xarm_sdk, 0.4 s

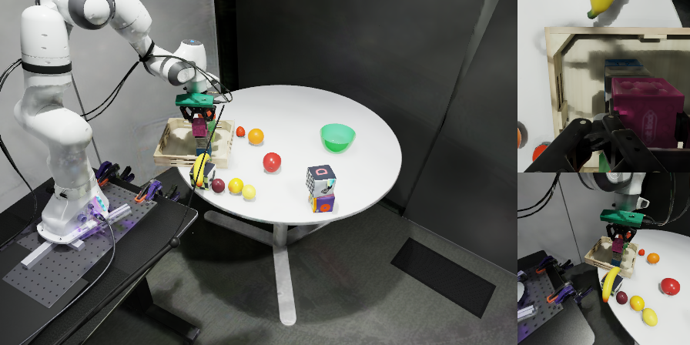R 507 -118 156, 0 1 -100, -40 92 1, 48. Camera -551 -917 1039, 68 34 -65, 46 -89 1
arm.set_servo_cartesian([507.0, -118.3, 156.0, 179.3, 0.0, -156.2])
arm.set_gripper_position(465)

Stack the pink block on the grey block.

arm.set_servo_cartesian([508.5, -123.3, 151.4, 180.2, -0.5, -155.9])
arm.set_gripper_position(76)
